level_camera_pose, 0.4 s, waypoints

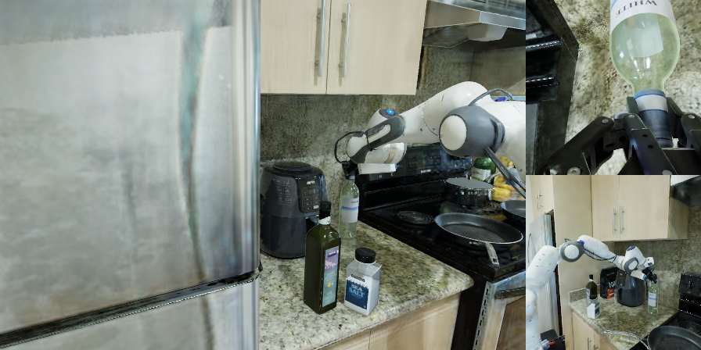R 363 314 1238, -13 78 61, -98 0 -20, 30. Camera 575, 0 24 97, 100 0 0
R591578559487578561402500480030

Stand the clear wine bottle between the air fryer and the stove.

R591580561488578562402500481000
